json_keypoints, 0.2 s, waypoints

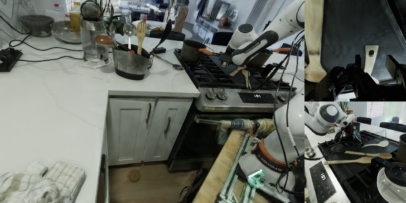R 425 -561 58, 13 -59 -80, 98 22 0, 42. Camera 221 625 449, 43 -65 -63, -75 -64 15
{"arm": {"points": [409.0, -490.6, 153.9, 394.8, -567.5, 57.8, 455.2, -554.1, 58.0]}}

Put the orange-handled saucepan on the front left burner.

{"arm": {"points": [417.8, -474.6, 199.7, 402.9, -546.2, 99.6, 463.7, -532.7, 100.3]}}
